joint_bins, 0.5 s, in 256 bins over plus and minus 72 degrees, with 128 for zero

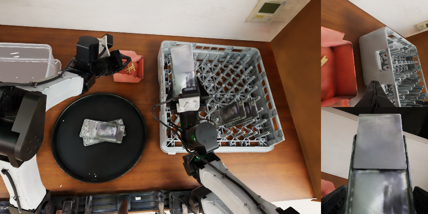R joints 21 64 15 57 17 -21, 340 -170 271, 99 7 14, 3 -95 30, 73. L joints -16 119 74 17 30 -45, 508 6 141, 58 -71 -40, -15 -58 80, 1. Camera 48 -12 760, 39 -15 -91, -3 -99 15

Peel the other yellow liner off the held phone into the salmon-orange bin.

126 129 123 149 127 116 147 130 139 148 106 130 142 0
